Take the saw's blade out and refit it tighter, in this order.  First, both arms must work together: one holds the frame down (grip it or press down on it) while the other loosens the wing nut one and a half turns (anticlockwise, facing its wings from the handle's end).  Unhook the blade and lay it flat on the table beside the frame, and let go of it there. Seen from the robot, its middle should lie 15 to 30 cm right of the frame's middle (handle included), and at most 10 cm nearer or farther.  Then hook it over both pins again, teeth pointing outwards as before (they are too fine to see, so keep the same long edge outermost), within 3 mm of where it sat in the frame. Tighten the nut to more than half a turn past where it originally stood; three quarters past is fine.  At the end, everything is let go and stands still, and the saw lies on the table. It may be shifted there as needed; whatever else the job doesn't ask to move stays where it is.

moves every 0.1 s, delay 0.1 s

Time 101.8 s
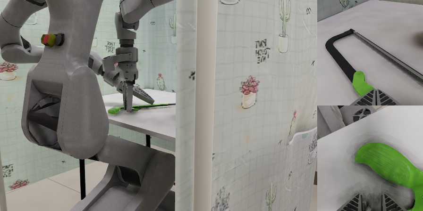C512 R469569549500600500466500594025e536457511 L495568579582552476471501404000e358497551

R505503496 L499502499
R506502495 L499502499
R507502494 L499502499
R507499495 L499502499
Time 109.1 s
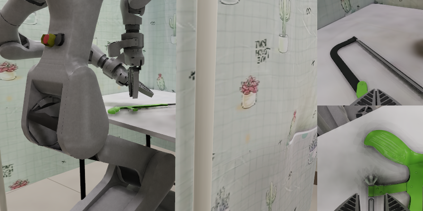C512 R476555549500600501465500594032e542447508 L494560580581553477472501404000e356494552

R501499498 L501496497
L502496496
L502496496
L502495497
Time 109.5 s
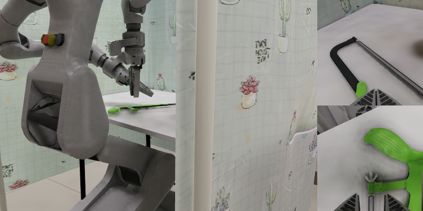C512 R476554549500600501465499594033e543446508 L494559579581553476472501404000e356494552

L501497498
L501498499
hold
hold
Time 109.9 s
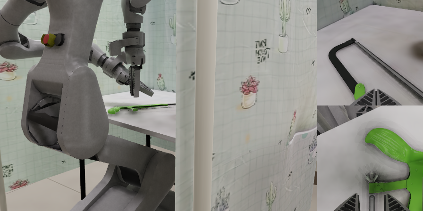C512 R476554549500600500465500594033e543446508 L494559579581553476471500404000e356494552

hold
hold
hold
hold
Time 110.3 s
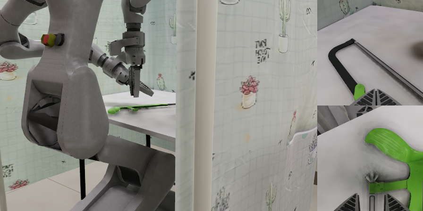C512 R476554549500600500465500594033e543446508 L494559579581553476471500404000e356494552

hold
hold
hold
hold
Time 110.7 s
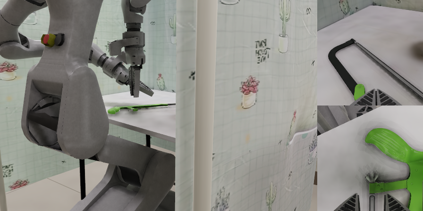C512 R476554549500600500465500594033e543446508 L494559579581553476471500404000e356494552

hold
hold
hold
hold
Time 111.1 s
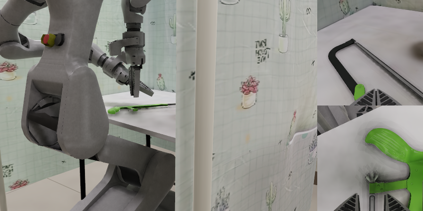C512 R476554549500600500465500594033e543446508 L494559579581553476471500404000e356494552

done
